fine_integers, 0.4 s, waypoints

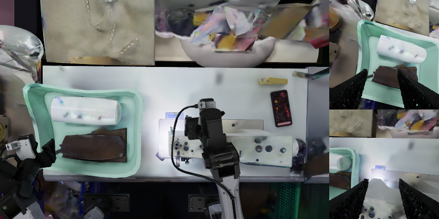R 407 -130 262, 36 16 -92, 7 -99 -15, 67. L 308 413 230, 56 0 -83, 17 -98 12, 65. Camera 462 -12 1098, -3 -1 -100, 1 -100 1
40657,-13020,26215,-29305,-604,-5484,6718,30769,41348,22990,29272,3014,9044,6549

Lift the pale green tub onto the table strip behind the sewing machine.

34909,2234,26267,-28473,611,-7041,6626,32361,46184,19985,28290,3907,9619,6534
